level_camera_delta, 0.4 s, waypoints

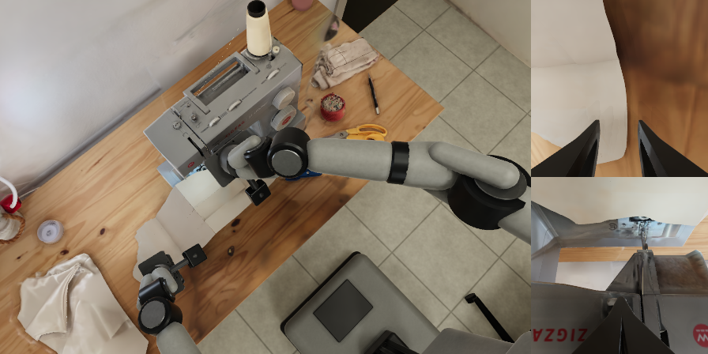R -96 722 265, -39 81 44, -75 0 -66, 0. L -241 924 20, -6 99 13, 53 14 -84, 32. Camera 962, 0 96 28, 100 0 0

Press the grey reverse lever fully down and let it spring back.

R502510501499501500501 L500500500500500500501
